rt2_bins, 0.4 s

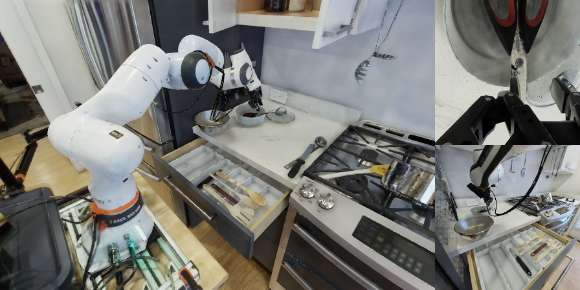R 850 202 111, 42 -13 -90, 86 36 35, 42. Camera -41 -505 637, 52 63 -58, 76 -64 -2

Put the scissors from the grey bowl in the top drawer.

0 130 128 113 116 128 130 131
